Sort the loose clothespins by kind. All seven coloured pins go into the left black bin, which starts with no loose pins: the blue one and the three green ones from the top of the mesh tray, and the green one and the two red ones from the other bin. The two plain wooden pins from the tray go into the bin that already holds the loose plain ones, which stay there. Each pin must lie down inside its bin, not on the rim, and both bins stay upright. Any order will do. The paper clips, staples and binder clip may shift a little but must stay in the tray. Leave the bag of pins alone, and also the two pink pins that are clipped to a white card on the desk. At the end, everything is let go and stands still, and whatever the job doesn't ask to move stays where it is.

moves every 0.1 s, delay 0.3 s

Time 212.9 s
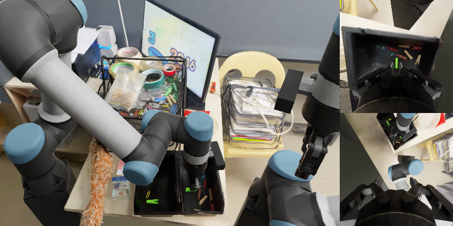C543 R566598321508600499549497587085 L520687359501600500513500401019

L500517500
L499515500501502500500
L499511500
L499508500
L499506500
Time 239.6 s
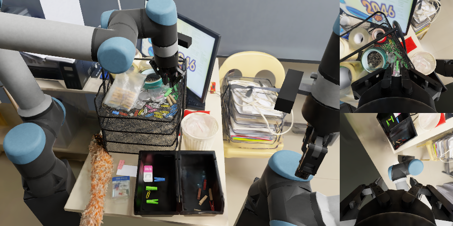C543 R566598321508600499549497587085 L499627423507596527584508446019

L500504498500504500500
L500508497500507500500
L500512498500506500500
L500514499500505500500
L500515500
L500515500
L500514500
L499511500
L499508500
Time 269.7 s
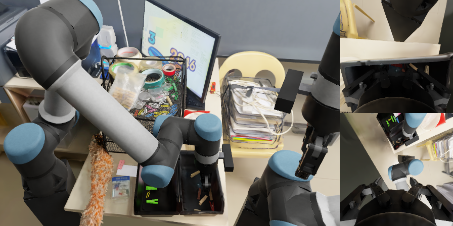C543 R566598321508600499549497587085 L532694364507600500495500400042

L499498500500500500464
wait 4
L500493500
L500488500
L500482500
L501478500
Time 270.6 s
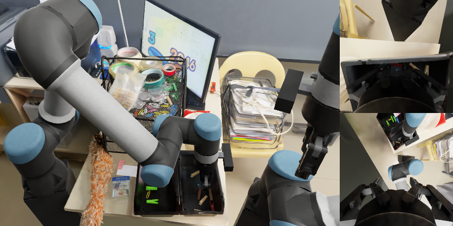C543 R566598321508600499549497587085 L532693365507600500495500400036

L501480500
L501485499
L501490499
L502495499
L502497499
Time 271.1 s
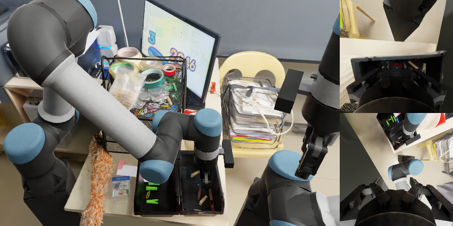C543 R566598321508600499549497587085 L531689365507600500495500400036

L502498499
L502499499
hold
hold
hold
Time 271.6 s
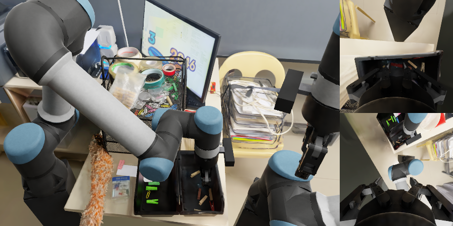C543 R566598321508600499549497587085 L531687365507600500495500400036

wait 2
L496495499
L484481496
L467461493500499499490
L446443490500498498490
L428431490500497497490
L416428492500497496490
L412434496500497496490
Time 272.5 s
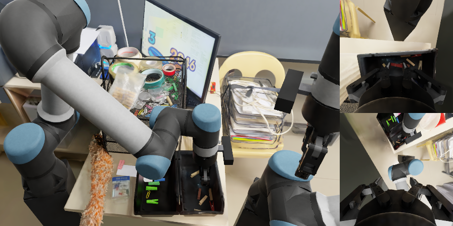C543 R566598321508600499549497587085 L528682363508600500495500400036

L418447500500497496490
L434462503500498497490
L455477504
L472488503
L485495503
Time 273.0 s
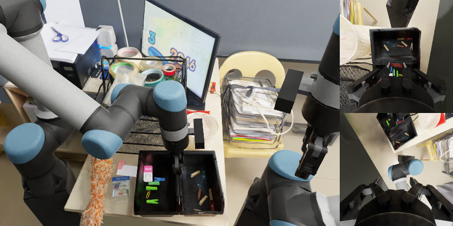C543 R566598321508600499549497587085 L506662361512599499498500400036

L492499502
L496501502
L497501502
L498501501
hold
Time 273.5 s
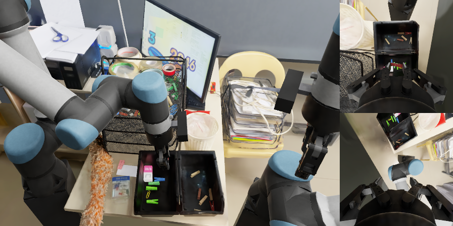C543 R566598321508600499549497587085 L497657361514599499499499400036

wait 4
L502511498500500501490
L504537495500499504490
L504570492500498508490
L501599490500498511490
L495611492500497512490
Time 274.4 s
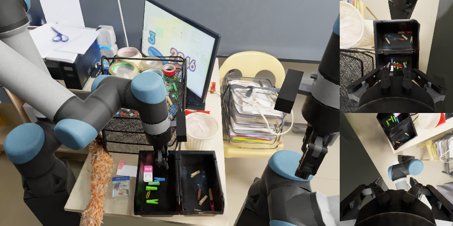C543 R566598321508600499549497587085 L497658361513599500499500400036

L492599494500497511490
L492571497500498508490
L494544499500499505490
L496524500
L498512500
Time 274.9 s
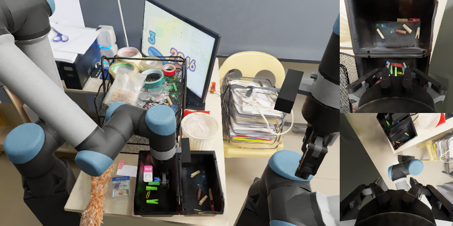C543 R566598321508600499549497587085 L497684359503600500501500400036

L499506500
L500503500
hold
hold
hold
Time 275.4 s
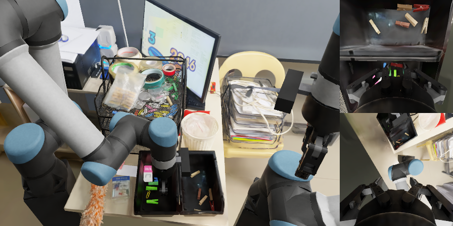C543 R566598321508600499549497587085 L495692359500600501502501400036

hold
hold
L500498500500500500514
L500496500500500500512
L500496500500500500512
L500496500500500499512
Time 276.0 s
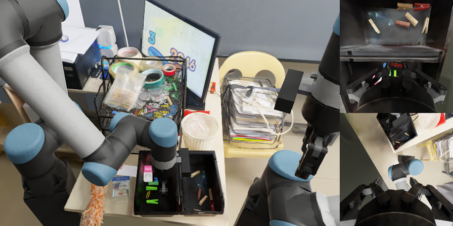C543 R566598321508600499549497587085 L495693359500600500502500400036

L500497500500500499509
L501498500
hold
hold
hold
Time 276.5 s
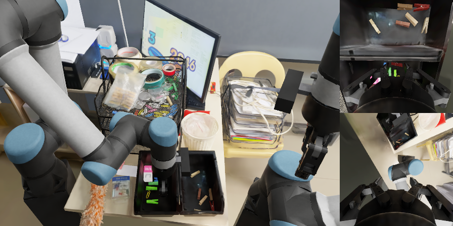C543 R566598321508600499549497587085 L495692359500600500502500400048

L500495500500501500500
L501483501499505500500
L502464503499511499500
L501442505498518499500
L498420509498525498500
L491401513498530497500
L482387519498534496500
L471379523498537496500
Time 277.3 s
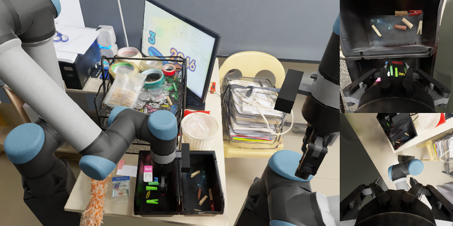C543 R566598321508600499549497587085 L496685359501600500494500400048

L474406520498529497500
L465407522499529497500
L459412524499528497500
L454415525499527496500
L454424524499525496500
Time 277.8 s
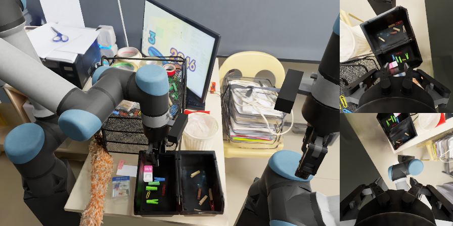C543 R566598321508600499549497587085 L491653365504600497461499408048

L461441519499519497500
L473461513499513498500
L483477507500507499500
L491488504500504500500
L496494501
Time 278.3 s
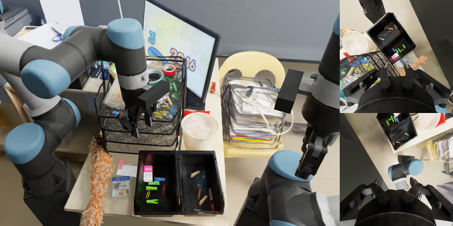C543 R566598321508600499549497587085 L479630371507600495439500421048

L498497501
hold
hold
hold
hold
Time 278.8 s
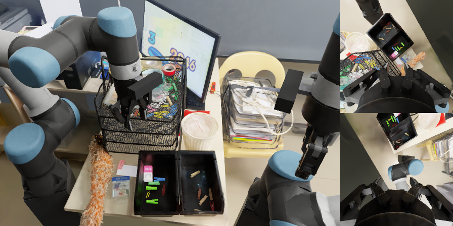C543 R566598321508600499549497587085 L476626373507600494435500424048

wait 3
L502501501
L506500505500502500500
L512499511501505500500
L520498519501509500500
L527498528501512500500
L533498537501515501500
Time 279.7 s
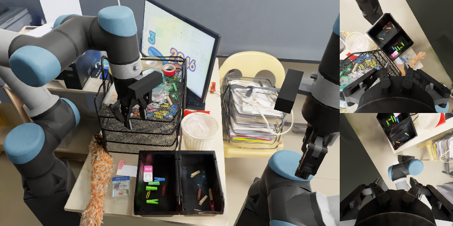C543 R566598321508600499549497587085 L476626373507600494434500425048

L537499545501518501500
L539501552501520501500
L540503559501521501500
L539505563501521501500
L536507565501520500500
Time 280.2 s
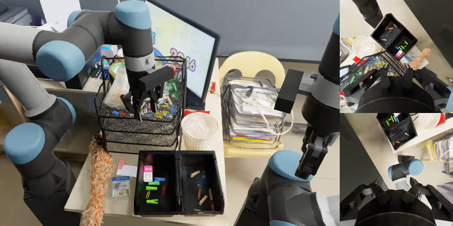C543 R566598321508600499549497587085 L484625382505600495425500434048

L532508564501519500500
L527509559500517500500
L521508551500514500500
L515507538500510500500
L510505525500507500500
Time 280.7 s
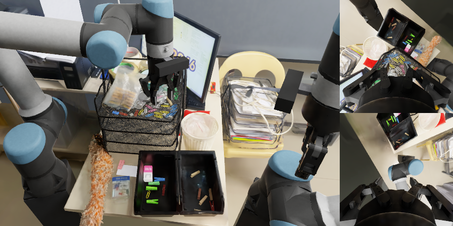C543 R566598321508600499549497587085 L495626400503600495413500451048

L506503515500504500500
L503502507
L502501504
L501500502
L501500501
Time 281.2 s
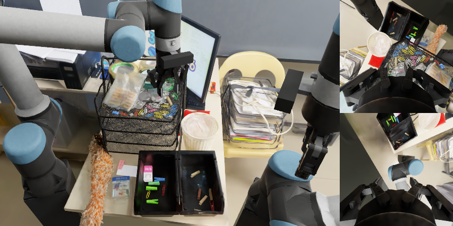C543 R566598321508600499549497587085 L499628411502600494408500460048

hold
hold
hold
L501503499500500500470
L501505499500500500470
L500507499500501500470
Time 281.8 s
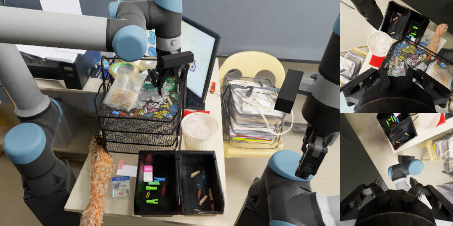C543 R566598321508600499549497587085 L499628412502600494408500461048

L500510499
L499513499500501500485
L499515499
L499516498
L499516498
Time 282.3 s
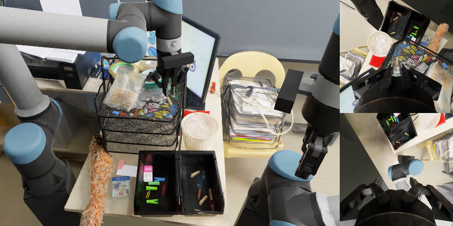C543 R566598321508600499549497587085 L500629412503600494408500461018

L499514498
L499510499
L499507499
L499504499
L499503499
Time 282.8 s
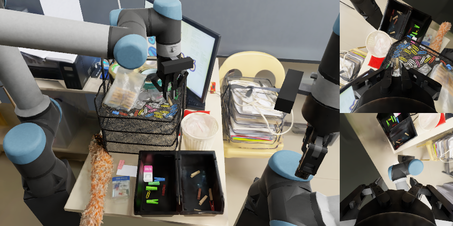C543 R566598321508600499549497587085 L500633412503600494408501462018

L499502499
L499502499
L499502499
hold
L500500499500500501482
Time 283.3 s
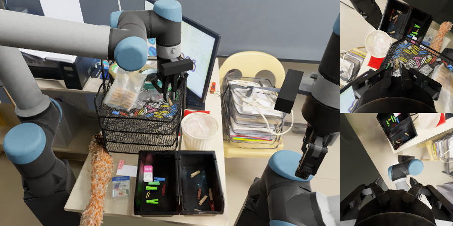C543 R566598321508600499549497587085 L500634412503600494408500462018

L500500500500500500482
L500499500500500500482
hold
L500499500500500500494
L500499500500500500493
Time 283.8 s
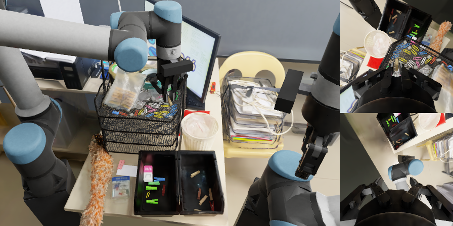C543 R566598321508600499549497587085 L499635411502600494408500462012

L500499500500500500493
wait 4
L500494501
L500488501
L500482501
L500478501
L499480501
L499485501
L499490501
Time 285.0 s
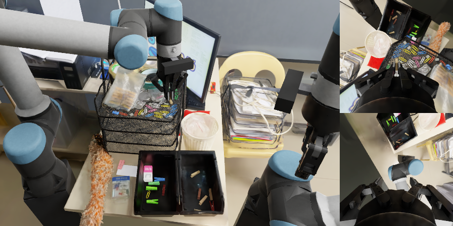C543 R566598321508600499549497587085 L499633411502600494408500462007

L499494501
L500497501
hold
hold
hold
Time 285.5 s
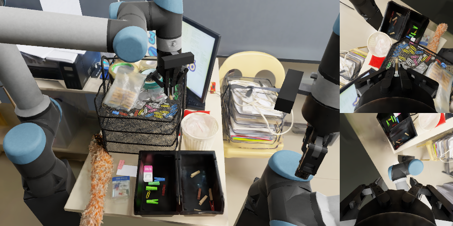C543 R566598321508600499549497587085 L499629412502600494408500462007

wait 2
L501500497500499500493
L503498491500495500493
L506494481500491500493
L509490470501485500493
L512487459501480501493
L513484450501476501493
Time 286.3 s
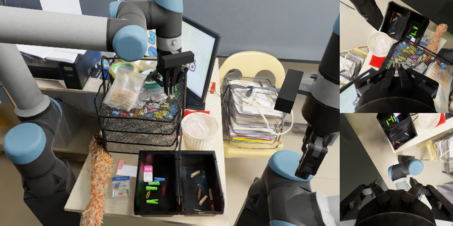C543 R566598321508600499549497587085 L500628411502600494408500461007

L513482444501473501493
L512480441500472500493
L510480442500472500493
L508482446500474500493
L505485454500478500493
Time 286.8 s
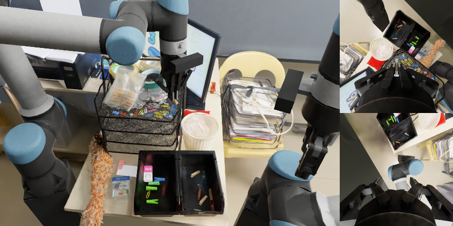C543 R566598321508600499549497587085 L503624399503600495418500442007

L503488465500483500493
L502492477500489500493
L501495486500494500493
L500498493501497500493
L500499496
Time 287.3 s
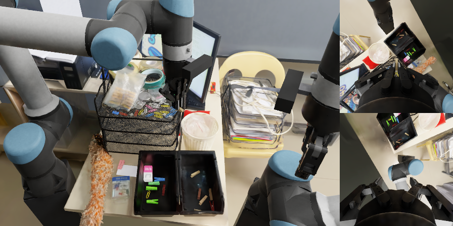C543 R566598321508600499549497587085 L505619384504600496435500424007

L500499498
hold
hold
hold
hold
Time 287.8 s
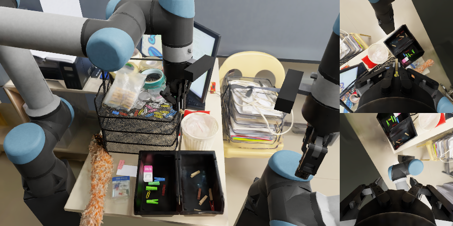C543 R566598321508600499549497587085 L506618382504600497438500421007

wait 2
L503505499499498500493
L511519494499495500493
L521540488499489501493
L531565480500483502493
L538590473500477503493
L540611467500471503493
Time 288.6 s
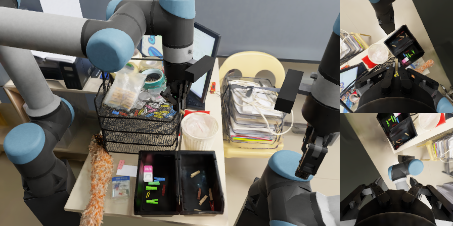C543 R566598321508600499549497587085 L506619381504600497440500420007

L531592473500477503493
L526603472501474503493
L520610471501472503493
L514619470501469503493
L507622470501468502493
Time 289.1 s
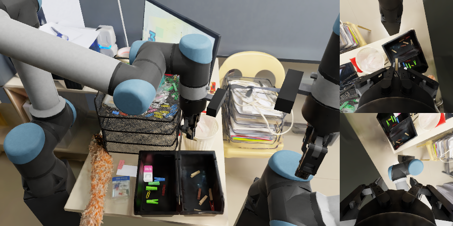C543 R566598321508600499549497587085 L517643373503600498459499409007

L500615474501470502493
L494598479501474502493
L492575485501481502493
L493550491501488501493
L495530495501493501493
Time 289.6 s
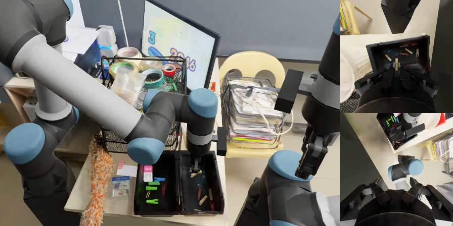C543 R566598321508600499549497587085 L522676365501600499489499401007

L496517498501496501493
L497510499
L498506500
L498505500
L498504500
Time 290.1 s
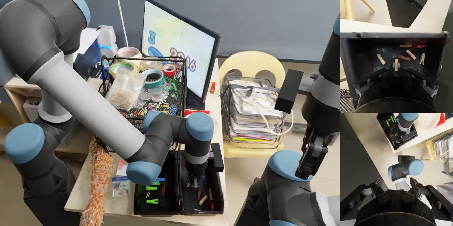C543 R566598321508600499549497587085 L520691362500600500502500400007

L499503500
hold
hold
hold
hold
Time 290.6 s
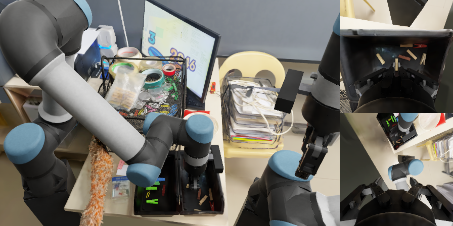C543 R566598321508600499549497587085 L520692362500600500503500400007

hold
L500497500499500500514
L500496500499500500509
L500496500500500500509
L500496500500500500509
L501496500
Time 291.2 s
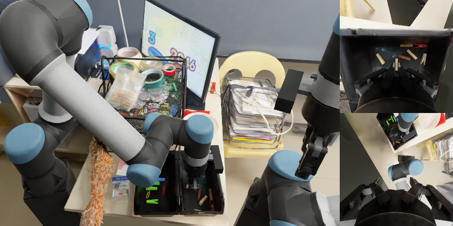C543 R566598321508600499549497587085 L520692362499600500503500400007

L501496500
L501496500
L501497500
L501497500
hold
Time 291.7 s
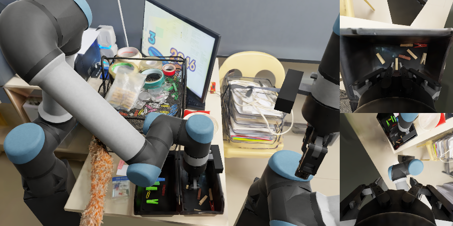C543 R566598321508600499549497587085 L520692362499600500503500400016

hold
hold
hold
hold
hold
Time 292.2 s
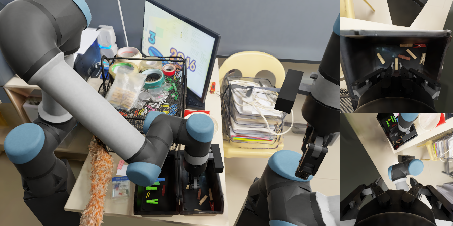C543 R566598321508600499549497587085 L520691362500600500503500400016

L509497490
L527487466
L543477442
L546475435
L536480446
L523487464
L512494479
L505499490
L502501495
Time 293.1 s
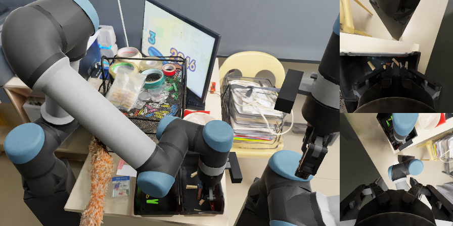C543 R566598321508600499549497587085 L531685348500600500503500400016

L500502498
L500502499
L499502500
L500502500
hold
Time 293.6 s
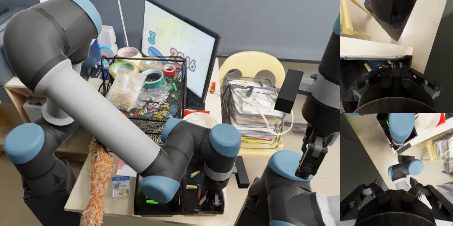C543 R566598321508600499549497587085 L533683344500600500503500400016

hold
hold
hold
hold
L500503500500500499494
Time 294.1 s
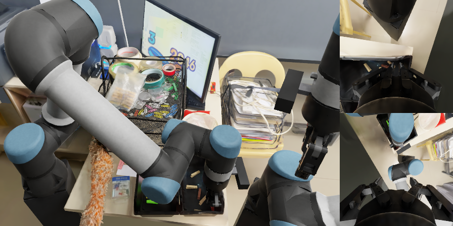C543 R566598321508600499549497587085 L533684344499600500503500400016

L501506500500500499494
L501509500500500499494
L501511500
L501511500
L501511500
L500511500
L500510501
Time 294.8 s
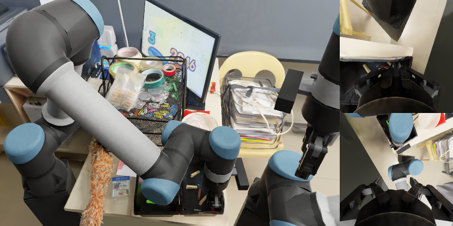C543 R566598321508600499549497587085 L533686344500600500503500400010

L500509501
L500508501
L500507501
L500507501
L500506501
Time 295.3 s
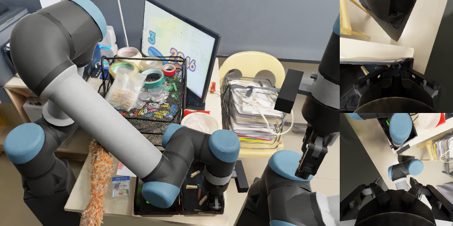C543 R566598321508600499549497587085 L534688344500600500503500400010

L500506501
L500506501
L499505501
L499505501
L499505501
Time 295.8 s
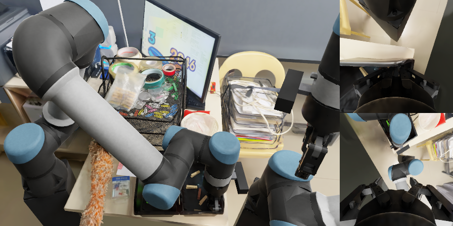C543 R566598321508600499549497587085 L534690344500600500503500400010

L499505501
L499505501
L499505501
L499505501
L499505501
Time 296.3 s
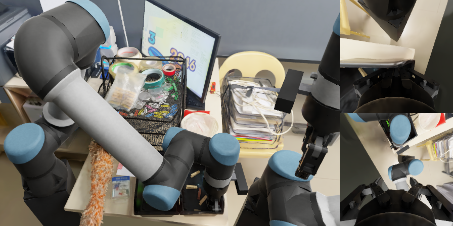C543 R566598321508600499549497587085 L534691344500600500503500400010

L499504501
L499503501
L499503501
L499502501
L499502501
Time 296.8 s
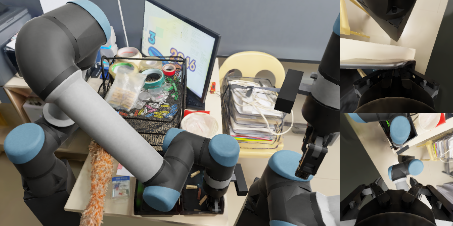C543 R566598321508600499549497587085 L534692344500600500503500400010

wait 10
L499502501
L499502501
L499502501
L499502501
L499502501
L499502501
L499502501
L499502501
L499502501
L499502501
L499502501
L499502501
L499502501
L499502501
L499502501
L499502501
L498502501
L497502501
L496502501
L495501501
L494501501
L494501501
L494501501
L495501501
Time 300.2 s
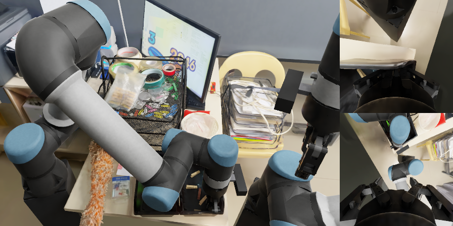C543 R566598321508600499549497587085 L534693344501600500503500400010

L496502501
L496502501
L496501501
L496501501
L497501501
L497501501
L497501500
L497501500
L497501500
L497501501
L497501501
L497501501
L496501501500494501500
L495501501500489501500
L494501501500483501500
L493501501500479501500
L492502501500477501500
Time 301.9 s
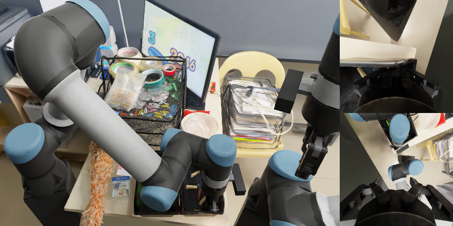C543 R566598321508600499549497587085 L533693344501600500504500400010

L492502500500476501500
L492502500500476501500
L492501500500476501500
L492501501500475502500
L491501501500475502500
